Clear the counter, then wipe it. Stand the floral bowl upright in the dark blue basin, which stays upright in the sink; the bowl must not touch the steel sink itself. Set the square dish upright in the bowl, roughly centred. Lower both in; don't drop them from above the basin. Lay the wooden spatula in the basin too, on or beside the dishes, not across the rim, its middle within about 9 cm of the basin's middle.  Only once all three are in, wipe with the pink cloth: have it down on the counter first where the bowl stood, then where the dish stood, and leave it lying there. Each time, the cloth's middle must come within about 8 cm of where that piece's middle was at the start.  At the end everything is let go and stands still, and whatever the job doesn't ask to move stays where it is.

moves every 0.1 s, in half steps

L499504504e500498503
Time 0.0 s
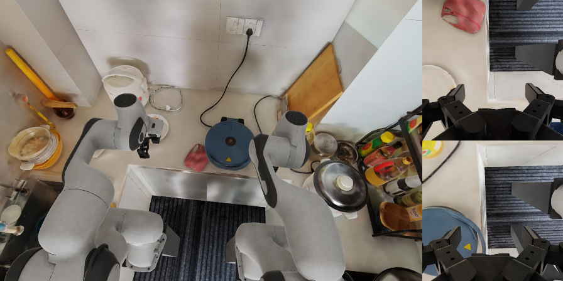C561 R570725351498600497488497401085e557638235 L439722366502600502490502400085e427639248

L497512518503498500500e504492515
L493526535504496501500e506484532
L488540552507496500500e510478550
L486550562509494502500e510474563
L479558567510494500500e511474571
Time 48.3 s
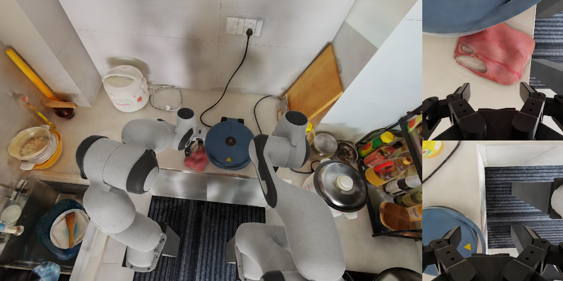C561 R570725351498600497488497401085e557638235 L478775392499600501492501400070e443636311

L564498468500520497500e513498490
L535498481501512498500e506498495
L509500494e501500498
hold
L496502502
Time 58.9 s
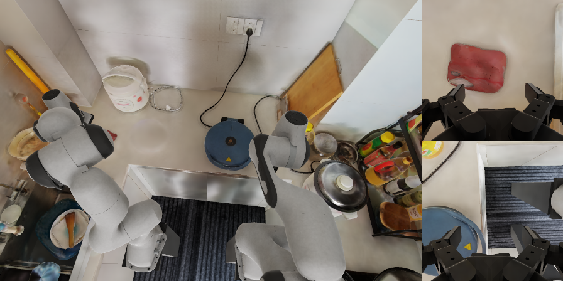C561 R570725351498600497488497401085e557638235 L343762403500600501481501402085e408643321

hold
hold
hold
hold
hold
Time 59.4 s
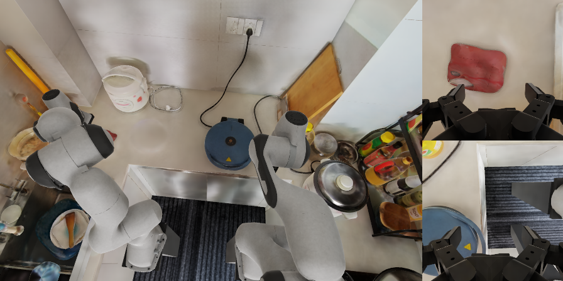C561 R570725351498600497488497401085e557638235 L343762403500600501481501402085e408643321

done
